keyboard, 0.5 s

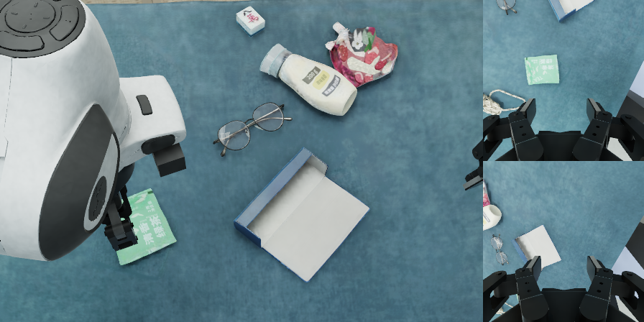R 257 591 245, -16 98 15, 37 20 -91, 57. L -142 646 273, -2 100 2, 36 3 -93, 64. Camera 885, 0 89 45, 100 0 0

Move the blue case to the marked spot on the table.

R> a2 f9 w1 i4 q8 j4 x7 L> d44 f32 w25 q7 x6
